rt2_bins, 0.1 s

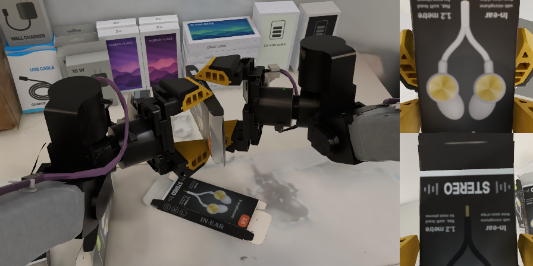R 362 -46 226, 49 86 -14, -28 0 -96, 81. L 310 -31 242, 26 -96 -8, 28 0 96, 71. Camera -77 76 620, 68 -18 -71, -25 -97 0

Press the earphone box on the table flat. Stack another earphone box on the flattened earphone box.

0 128 128 128 128 128 128 0 128 128 128 128 128 128 65
